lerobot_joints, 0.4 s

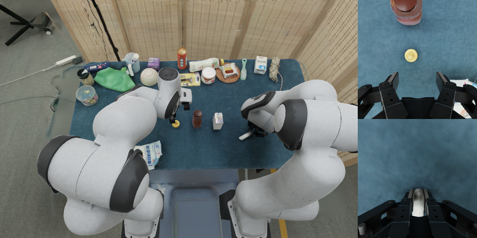R joints -7 12 -4 -154 24 157 -18, 362 -318 23, -9 17 -98, -88 -48 0, 15. L joints -10 -8 -10 -150 -2 141 26, 403 102 167, 0 0 -100, -100 -2 0, 62. Camera -45 53 1088, 42 2 -91, 0 -100 -2
{"right_j1.pos": -7.3, "right_j2.pos": 11.5, "right_j3.pos": -3.6, "right_j4.pos": -153.9, "right_j5.pos": 23.8, "right_j6.pos": 156.5, "right_j7.pos": -17.7, "right_grip.pos": 17, "left_j1.pos": -10.2, "left_j2.pos": -8.0, "left_j3.pos": -9.8, "left_j4.pos": -149.6, "left_j5.pos": -2.4, "left_j6.pos": 141.5, "left_j7.pos": 25.7, "left_grip.pos": 73}

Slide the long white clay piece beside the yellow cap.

{"right_j1.pos": -6.8, "right_j2.pos": 6.8, "right_j3.pos": -4.9, "right_j4.pos": -154.9, "right_j5.pos": 20.4, "right_j6.pos": 153.1, "right_j7.pos": -14.7, "right_grip.pos": 1, "left_j1.pos": -10.2, "left_j2.pos": -8.0, "left_j3.pos": -9.8, "left_j4.pos": -149.6, "left_j5.pos": -2.4, "left_j6.pos": 141.5, "left_j7.pos": 25.7, "left_grip.pos": 73}
